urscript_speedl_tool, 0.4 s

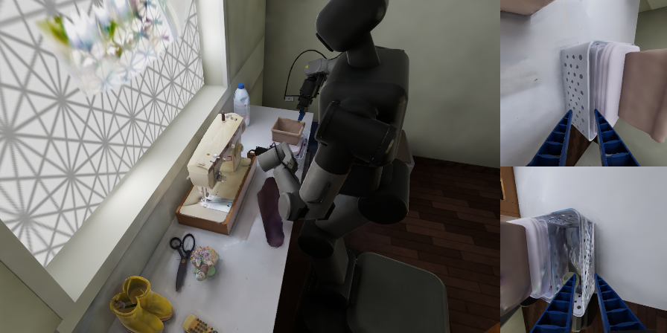R 248 826 1268, -31 85 -42, 27 50 82, 27. L 158 828 1006, 20 64 74, 20 -77 61, 31. Camera 901, 0 66 75, 100 0 0

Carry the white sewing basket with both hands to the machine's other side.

speedl(in_tool([0.001, -0.001, 0.018, 0.00, 0.00, 0.00]), a=5) # right
rq_move(191) # right
speedl(in_tool([0.000, 0.000, 0.019, 0.00, 0.00, 0.00]), a=5) # left
rq_move(177) # left
